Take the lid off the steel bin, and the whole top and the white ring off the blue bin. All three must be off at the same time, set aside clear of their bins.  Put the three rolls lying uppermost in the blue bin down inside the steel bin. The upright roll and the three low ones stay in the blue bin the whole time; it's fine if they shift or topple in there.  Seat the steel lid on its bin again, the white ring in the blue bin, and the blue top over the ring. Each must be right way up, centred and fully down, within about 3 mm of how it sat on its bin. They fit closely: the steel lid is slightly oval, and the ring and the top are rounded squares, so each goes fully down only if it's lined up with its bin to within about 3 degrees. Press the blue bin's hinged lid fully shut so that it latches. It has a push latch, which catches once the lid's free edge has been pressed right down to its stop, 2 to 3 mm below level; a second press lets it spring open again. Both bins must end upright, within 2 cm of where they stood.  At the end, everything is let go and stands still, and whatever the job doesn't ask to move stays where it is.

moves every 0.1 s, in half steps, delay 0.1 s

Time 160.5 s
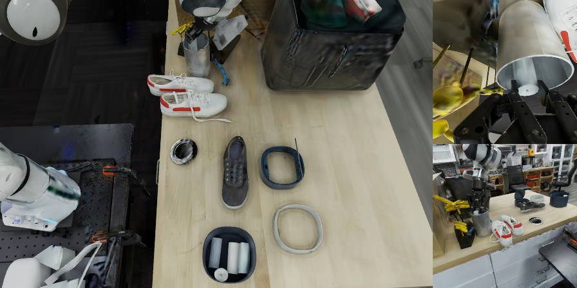C563 R477674442459585532438501421033e417570352

R499490492
R499492494
R497496496
R497500496
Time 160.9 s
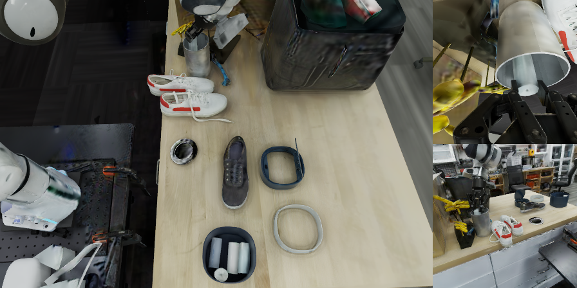C563 R477672441459586532439501421033e417569352

R497502496
R498504498
R498502498
hold
hold
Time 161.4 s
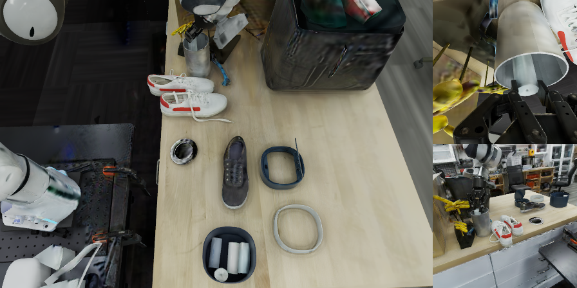C563 R477673441459586532439500421033e417569352

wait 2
R500506500
R500512500
R500514502
R503518504
R503522506
R505522507
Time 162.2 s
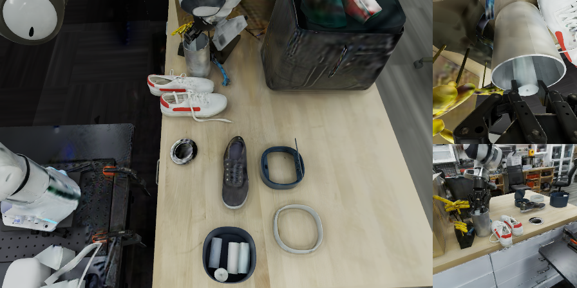C563 R476674440459586531439499421033e417569352

R507526507
R509530509
R512530510
R512532512
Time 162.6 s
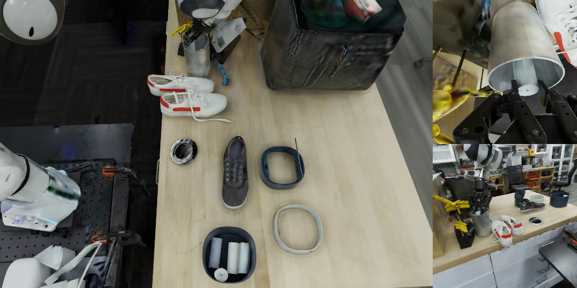C563 R475675439458586531439498421033e417569352

R514534512
R514532512
R514526512
R514522512
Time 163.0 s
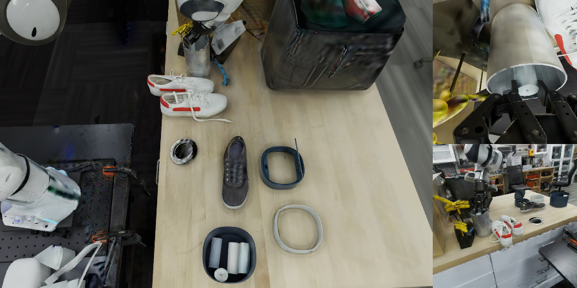C563 R475677439458586530438498421033e417569352

R514518512506498497490
R514516512506498497490
R512514512
R510510511
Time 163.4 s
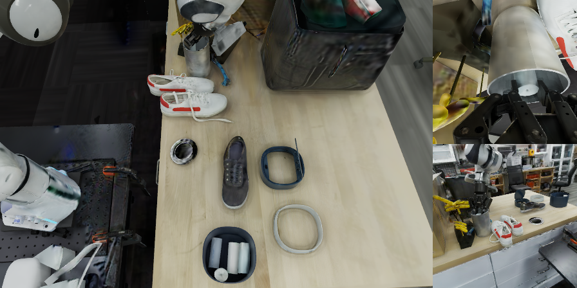C563 R475679440459586531439499421033e418570352

R508504511
R505498509
R503496508
R501496504
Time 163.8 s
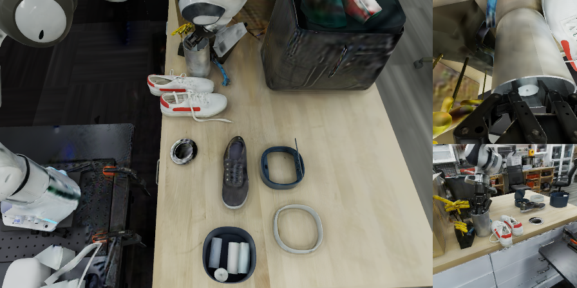C563 R477680441459586532439501421033e419571353

hold
hold
hold
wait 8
R498500498498500500514
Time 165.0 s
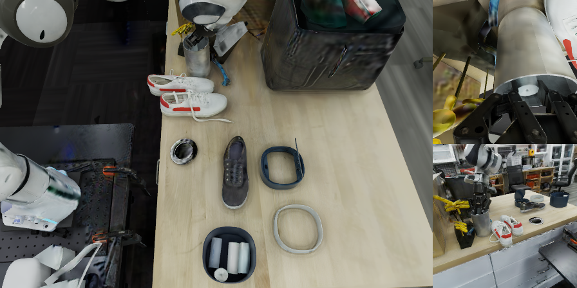C563 R477680441459586532439501421033e419571353

R498500498500500500511
R500500498500502500511
R500500498500502500505
hold
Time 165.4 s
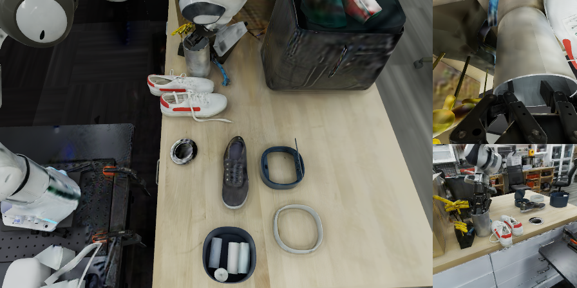C563 R477680441459585532439501421044e419571353

hold
hold
hold
hold
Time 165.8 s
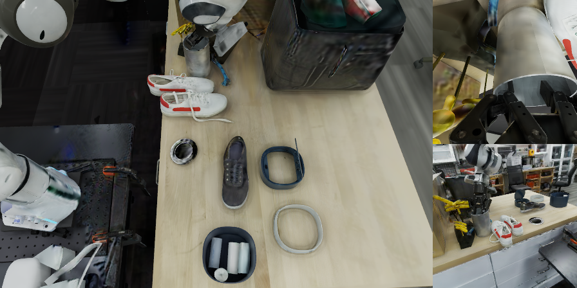C563 R477680441459585532439501421044e419571353

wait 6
R502486500
R504474497
R505454495
R507440491
R510416482
R508400475
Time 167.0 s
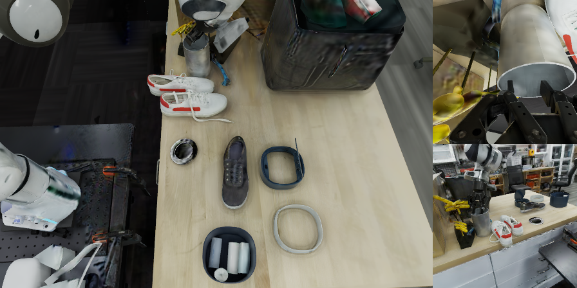C563 R478674442460585534437502422044e418569351

R517416449492500499486
R526438430490504497486
R539480393487512496489
R545514362485516494500
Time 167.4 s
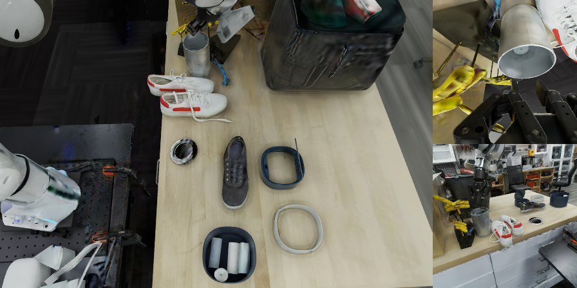C563 R482662436463586535435503424031e416564346

R550532341483520492500
R553538333484522490500
R553534333484522488500
R551530333484522488500
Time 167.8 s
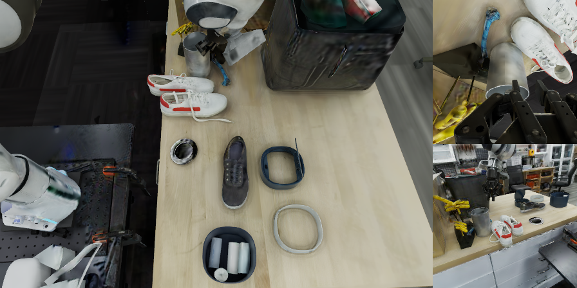C563 R491666415469589533426499432030e416560340

R551526333484522488500
R553524335484522488500
R553522335484522490500
R555520336482522490500
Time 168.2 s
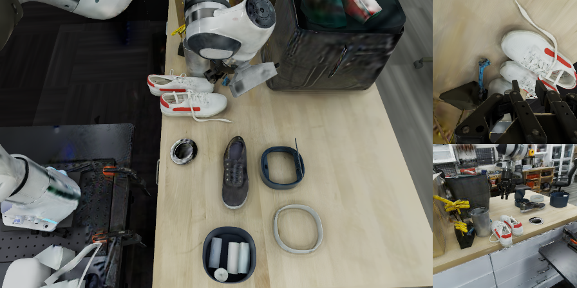C563 R500671390478593530417499444030e415556333

R557518336482524490500
R559518338481524493500
R560518340481524493500
R562518340481524495500
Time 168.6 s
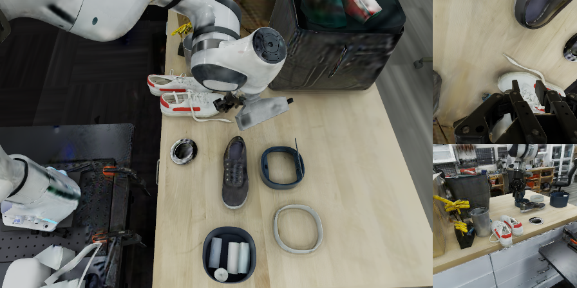C563 R509675365485595526410498456030e416555327

R564520341481526495500
R566522341479526495500
R570528338477526495500
R574532340477524497500
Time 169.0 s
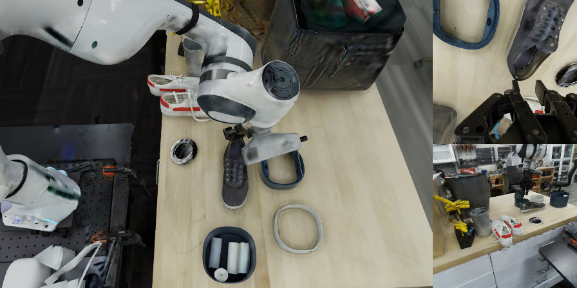C563 R518677341491597521405498470030e419555323

R578532339478524499500
R584532338476524499500
R587532336476524499500
R590532337476524501500
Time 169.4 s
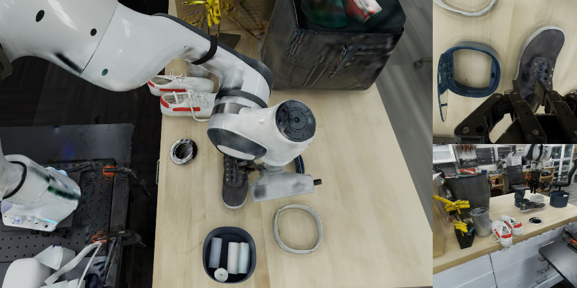C563 R525680317495599514401497484030e425559319

R587532344476522501500
R584530352476522503500
R570526383480516505500
R556520413485512506500
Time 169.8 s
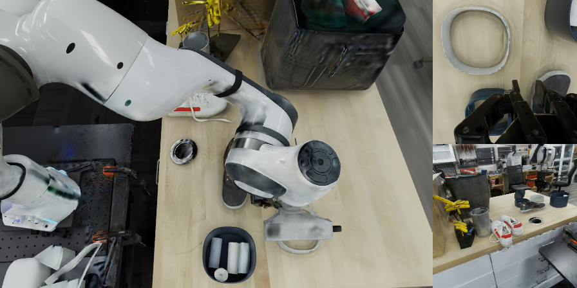C563 R535684294497600506400497498030e433565316

R539514450487504506500
R529506474491500505500
R518502487491498505500
R513500492493498507500
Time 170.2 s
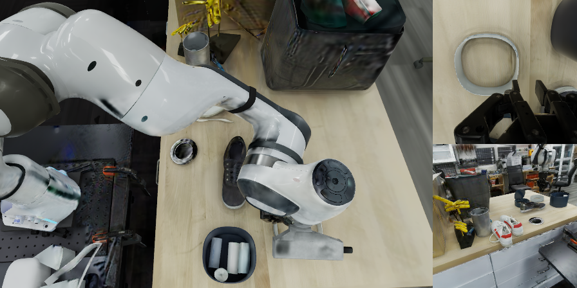C563 R540686286497600503400497503030e437570314

R511500490493498507500
R511500490493498507500
R511502490495498505500
R509502493
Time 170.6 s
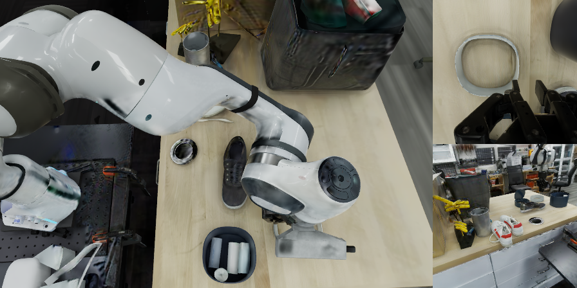C563 R540686286495600502400495503030e438571314

R505502495
hold
hold
hold
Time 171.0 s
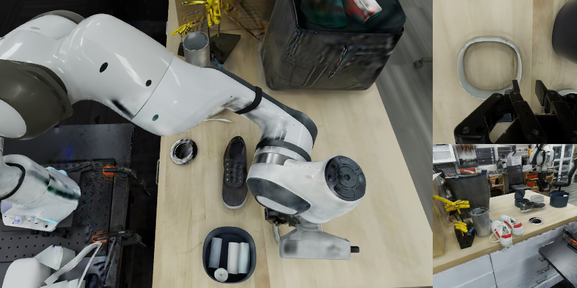C563 R541686285494600500400494502030e440572315

R496498503
R496498503
R496498503
R496498503
R496498503
R496498503
R496498503
R496498503
R496498503
R496498503
R496498503
R496498503
R496498503
R498498502
hold
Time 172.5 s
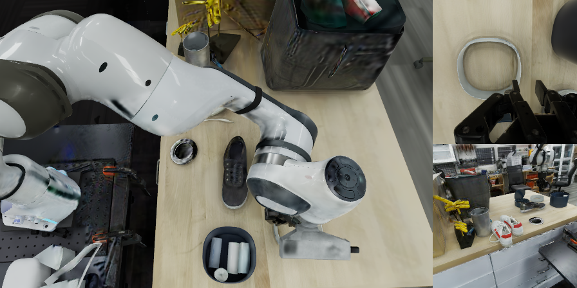C563 R541686285494600500400494502030e440572315

hold
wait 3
R500516502
R498532502
R498558502
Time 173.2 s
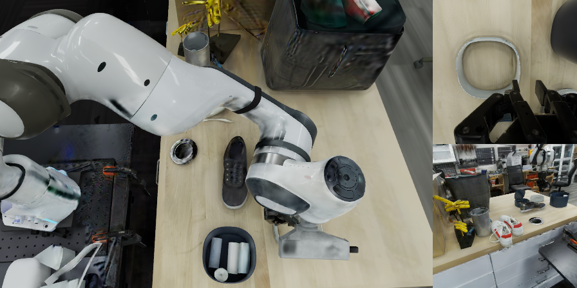C563 R540687285494600501400494502030e439572315

R502580498
R507592495
R511598492499502496500
R513580490
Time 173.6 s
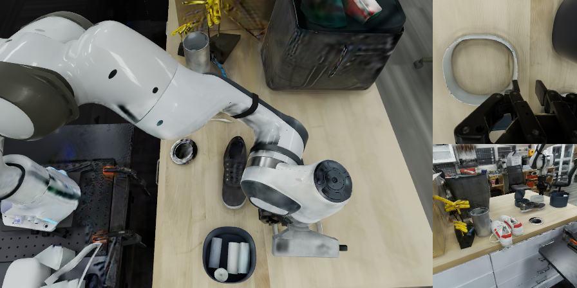C563 R538695287493600500400493502030e441574315

R515562490
R517544491
R519536493
R519526493
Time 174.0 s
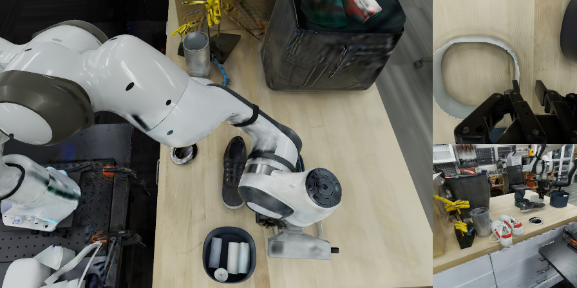C563 R538703286493600500400493503030e443577315

R519522491
R519518491
R519518491
R519518491
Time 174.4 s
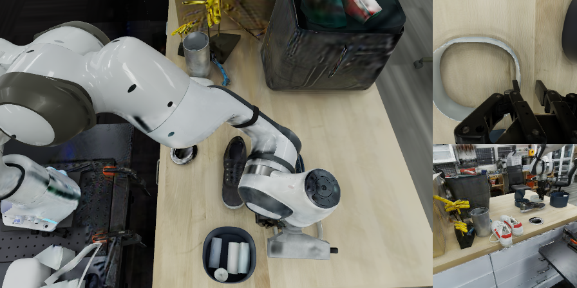C563 R538704286493600500400493503030e444578315

R517516491
R513512494
R512506498
R508500501
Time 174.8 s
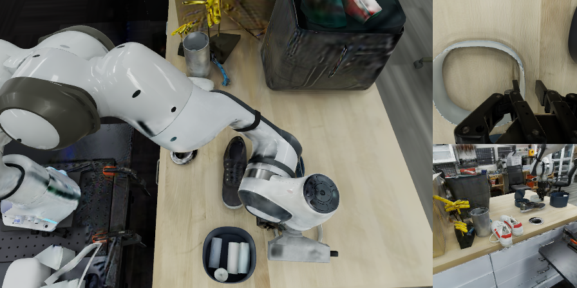C563 R539706285494600501400494503030e445579314

R504498501
hold
hold
R496498501
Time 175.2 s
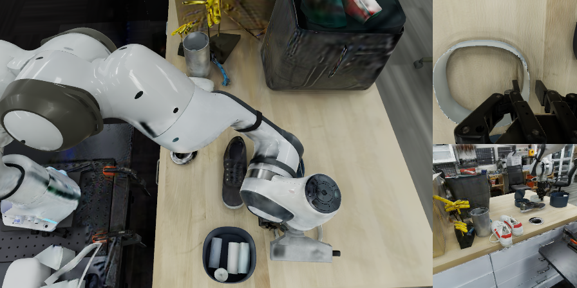C563 R540706285495600500400495503030e445580314

R496498501
R496498501
R496498501
R496498501
R496498501
R496498501
R496498501
R496498501
R496498501
R496498501
R496498501
R496498501
R496498501500500500471
R498498500500500500471
R498498500500500500473
R498498500500500500483
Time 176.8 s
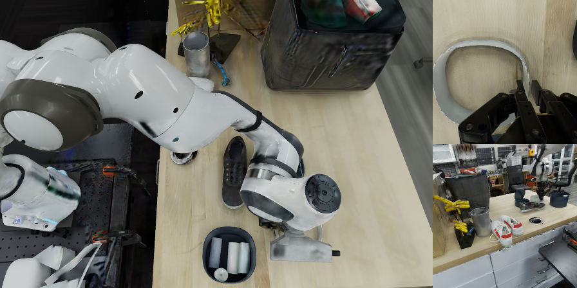C563 R540706285495600501400495503013e445580314

R498498500500500500492
hold
hold
hold
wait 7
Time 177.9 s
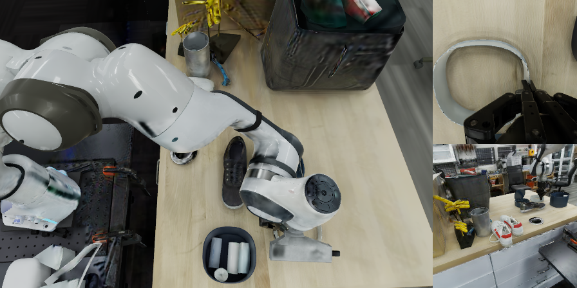C563 R540706285495600501400495503003e445580314

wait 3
R500488500
R500474500
R500440500
R498410498
R495372497
R493348495
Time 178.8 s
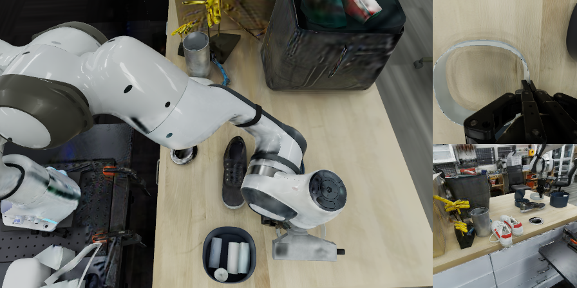C563 R541698286495600502400495502003e442576313

R491342495
R490346497496504503497
R472380490495504507497
R455414482495504509497
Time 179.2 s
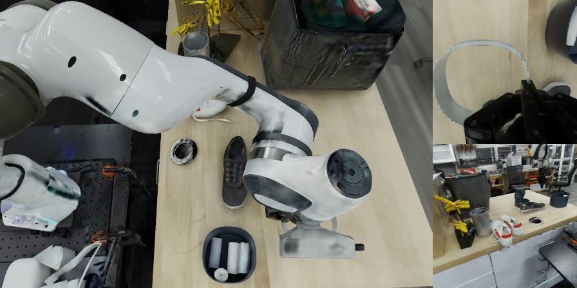C563 R540675286495600503400495501003e434566312

R420456465494502513497
R390486453494502517497
R361502445495500521497
R344506444497498523497
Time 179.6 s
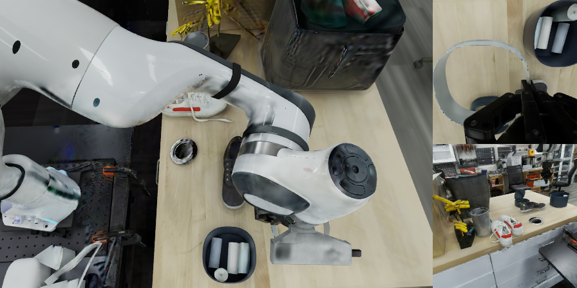C563 R529667281489599502401489501003e427560309

R336504445499498522497
R334502445499496520497
R345508448500496514497
R358514452499498508497
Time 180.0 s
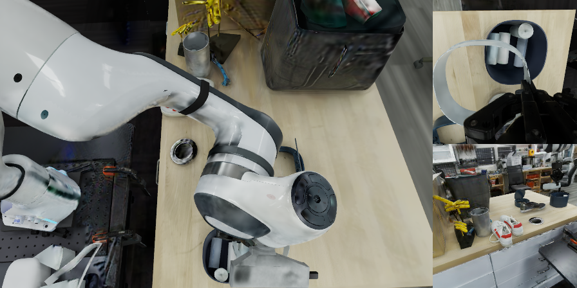C563 R506669272476597501403476500003e419553306

R391514461
R423514469
R459506480497498494497
R486502486497498492497
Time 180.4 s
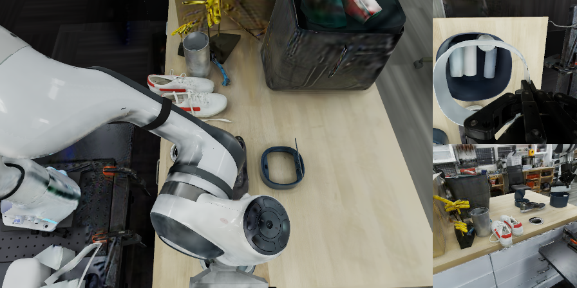C563 R488671268472596503404472499003e410548303

R502498488497498492497
R508498485495500495497
R512498484495500495497
R512500482495500495497
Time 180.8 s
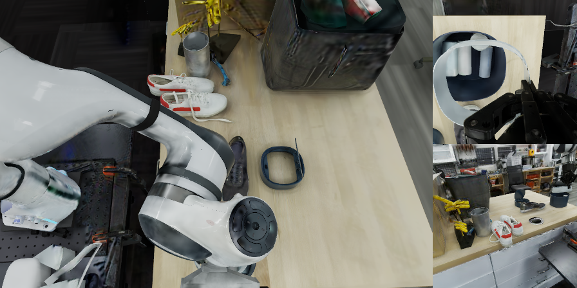C563 R486671268473596503404473499003e407547302

R510500484
R505500489
R501500494
R502500498
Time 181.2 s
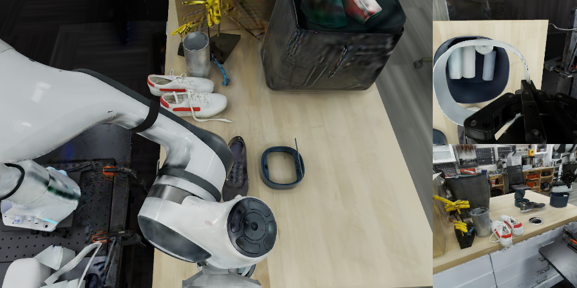C563 R487671266475597501403475499003e407547302

R500500500
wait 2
R500508500
R502516502
R502526502
R504534501502502502497
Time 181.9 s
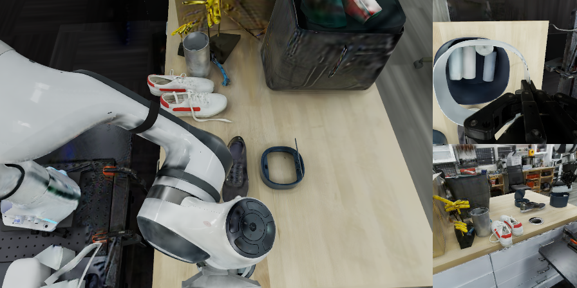C563 R487672266475597501403475499003e407547302

R507538503
R508540503
R511534505
R511526506
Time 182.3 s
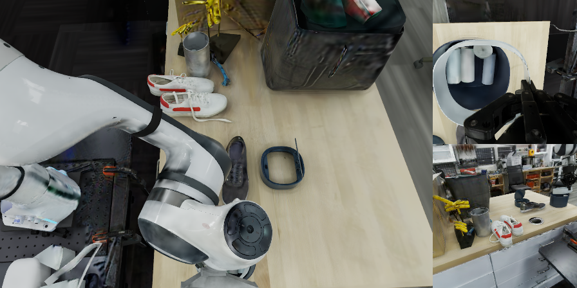C563 R486675265475597501403475500003e408548302

R517518508
R525514508
R531512508
R537512505
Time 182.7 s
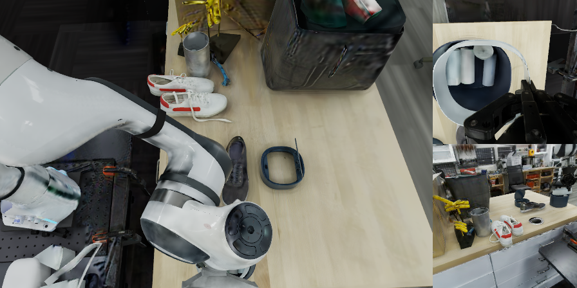C563 R487677266475597501403475500003e410548303

R533518503503500495497
R525524502503500492497
R517528504504500487497
R509530507504500487497
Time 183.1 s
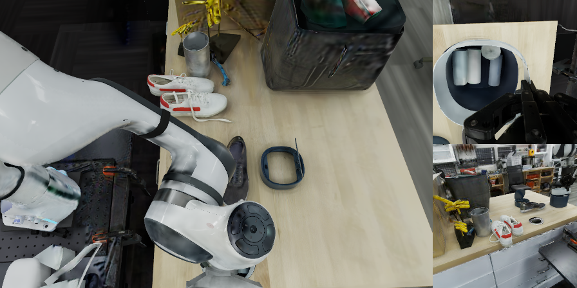C563 R490677265478597500403478501003e411549303

R503530508506500485497
R500526512506498485497
R496528513506498483497
R494526513506498483497
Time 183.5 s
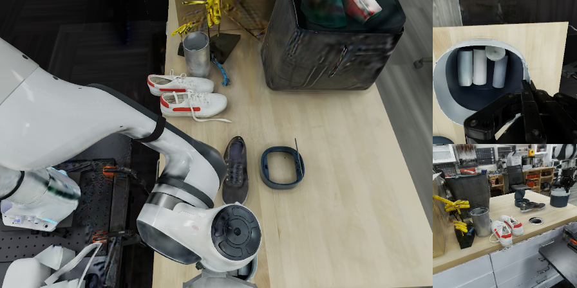C563 R490681265485599500401485501003e410548302

R494522513506500483497
R492520511506500483497
R494514511505500489497
R494510511505498493497
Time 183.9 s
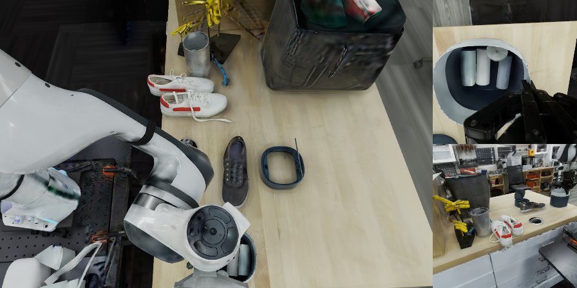C563 R490684265493600499400493501003e408547302

R495506511506498497497
R495506511506498499497
R497506510
R497506510
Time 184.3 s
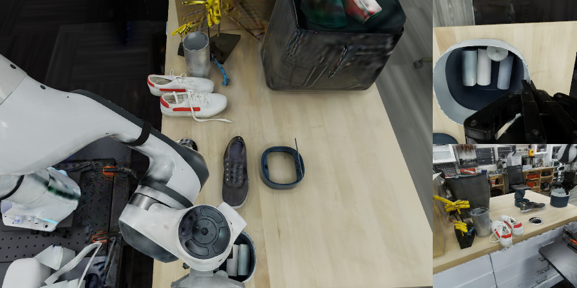C563 R490684265495600500400495500003e407547302

R497504510
R497504508
R497504507
R497502507
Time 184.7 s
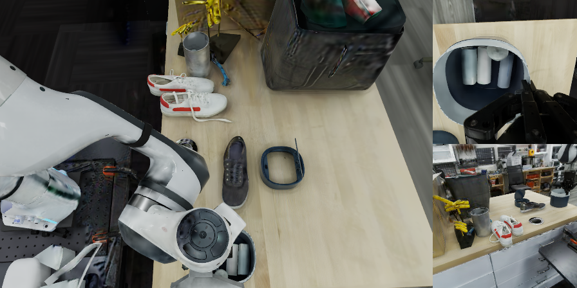C563 R490685265495600501400495500003e407547301

R499502504
R499502504
R499502504
R498502502
R498502502
R498502502500500502527
R498502502500500502527
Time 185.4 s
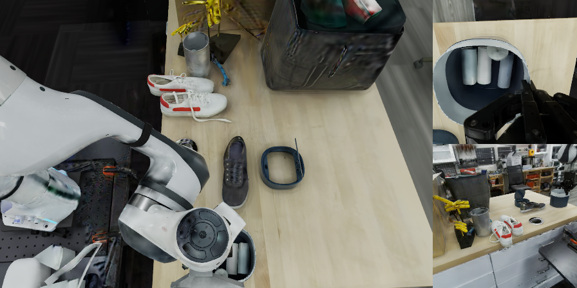C563 R490685266495600502400495500004e407547301

R498502502500500502525
R503496493500502500516
R507494491498502500508
R506494489
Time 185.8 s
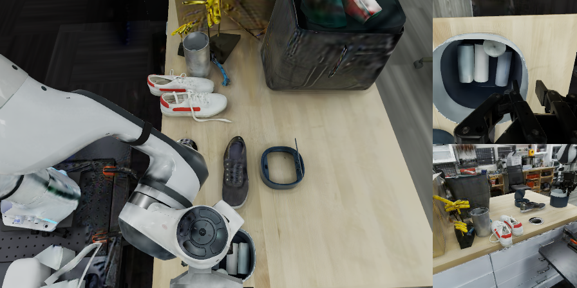C563 R489686267494600503400494499030e407547301

R506494489
R505494489
R503496492
R501498494
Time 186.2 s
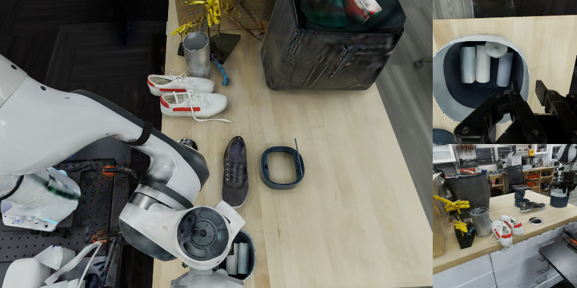C563 R489685267495600502400495500030e407547301

hold
hold
hold
hold
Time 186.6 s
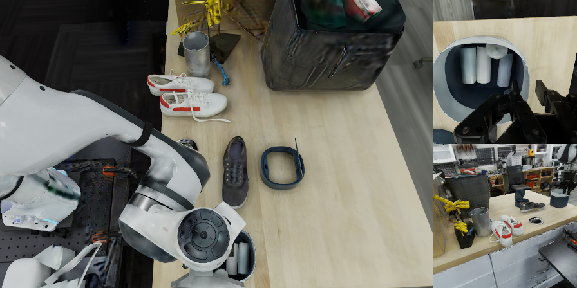C563 R490685266495600502400495500030e407547301

R500490498
R500478500
R500462500
R501448504
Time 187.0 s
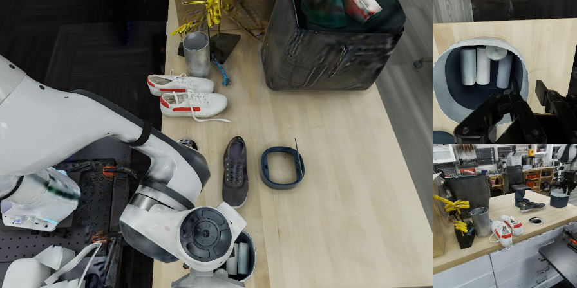C563 R490684266494600501400494500030e406547301

R506438515501500496510
R512434525503500493510
R536446553503498490508
R558462580502498486500
